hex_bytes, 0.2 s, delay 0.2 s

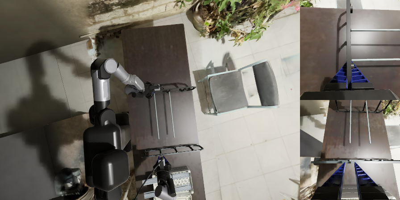R 77 1215 -346, -6 82 57, 99 -1 12, 31. L 22 1300 152, 50 87 1, 10 -5 -99, 9. Camera 1428, -1 100 6, 100 1 0

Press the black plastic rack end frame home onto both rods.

75E7FE7B78087E4808A20800800800800800800FFF
